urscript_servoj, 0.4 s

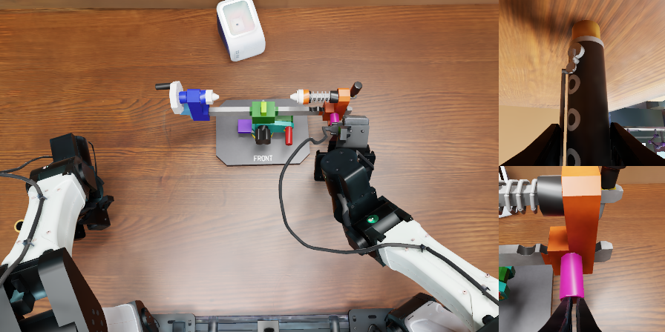R joints 31 77 32 9 30 18, 354 -134 136, 87 -6 -48, -6 -100 2, 4. L joints 18 90 49 -51 -45 87, 190 434 87, -23 67 -71, -95 -32 1, 33. Camera 49 44 896, 31 -1 -95, -2 -100 0
servoj([0.5421, 1.3431, 0.5638, 0.1514, 0.5300, 0.3135]) # right
rq_move(245) # right
servoj([0.3198, 1.5641, 0.8570, -0.8923, -0.7868, 1.5241]) # left
rq_move(169) # left

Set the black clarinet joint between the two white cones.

servoj([0.5501, 1.3360, 0.5585, 0.1495, 0.5295, 0.3142]) # right
rq_move(246) # right
servoj([0.3199, 1.5617, 0.8542, -0.8891, -0.7873, 1.5242]) # left
rq_move(255) # left
